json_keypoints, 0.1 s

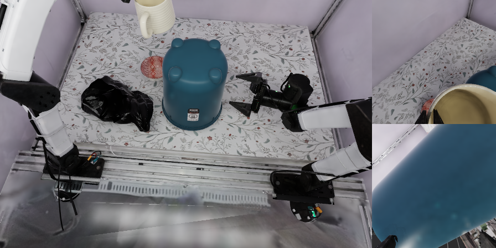R 273 -143 152, 26 96 -10, -58 7 -81, 94. L 385 151 422, 65 -50 -58, -68 -72 -13, 8. Camera -155 4 768, 42 2 -91, 8 -100 2
{"right": {"points": [241.1, -258.0, 164.2, 305.8, -147.1, 198.1, 239.7, -138.7, 106.0]}, "left": {"points": [307.8, 210.4, 491.8, 375.8, 140.5, 420.6, 394.7, 160.7, 424.2]}}

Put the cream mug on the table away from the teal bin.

{"right": {"points": [241.1, -257.9, 164.3, 305.7, -147.0, 198.4, 239.6, -138.5, 106.0]}, "left": {"points": [318.0, 241.1, 504.3, 393.0, 171.1, 441.1, 406.4, 185.6, 444.2]}}
